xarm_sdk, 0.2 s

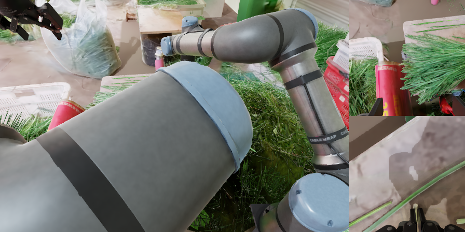R 770 -62 14, 0 0 -100, -43 -90 0, 7. L 375 374 418, 47 1 -88, 1 -100 0, 88. Camera -188 23 658, 72 -1 -69, -1 -100 0
right.set_servo_cartesian([770.1, -62.0, 14.1, -180.0, 0.2, -25.4])
right.set_gripper_position(64)
left.set_servo_cartesian([374.8, 374.0, 417.8, -179.8, -28.0, 0.4])
left.set_gripper_position(850)

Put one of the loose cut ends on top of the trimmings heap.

right.set_servo_cartesian([770.6, -62.7, 21.9, -180.1, 0.2, -25.4])
right.set_gripper_position(14)
